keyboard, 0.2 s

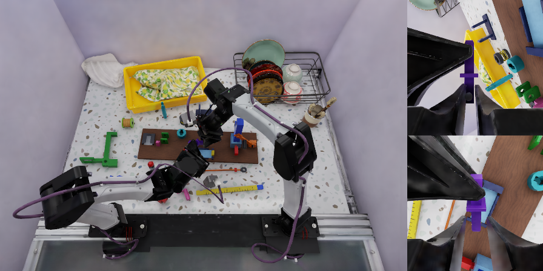R 2 832 438, -61 75 -28, -33 8 94, 28. L -32 818 418, 42 41 81, -42 88 -22, 12. Camera 966, 0 87 49, 100 -1 0

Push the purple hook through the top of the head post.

R> d7 r6 s1 L> x12
